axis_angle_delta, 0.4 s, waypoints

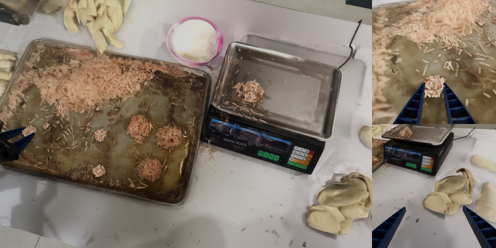R 239 -408 142, 74 33 -58, 37 -93 -5, 101. L 330 527 12, 77 -22 -60, -28 -96 0, 30. Camera 204 -11 820, 32 8 -94, 25 -97 0

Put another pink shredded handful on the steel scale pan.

left position: 0.8 -1.4 3.4; rotation: -0.27 0.96 0.03 0.2; gripper: 2.8
